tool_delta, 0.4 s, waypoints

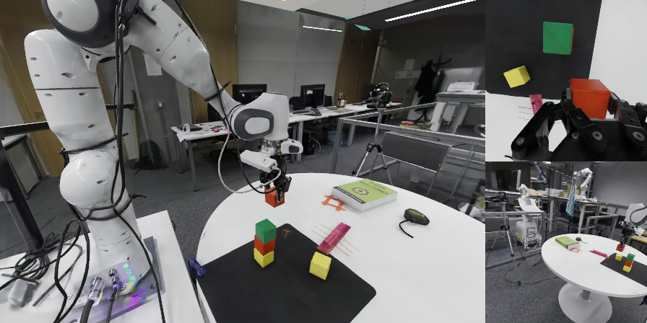R 98 373 596, 1 100 -2, -60 2 80, 51. Camera 575, -1 37 93, 100 3 0

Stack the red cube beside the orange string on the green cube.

R582453506498501507461
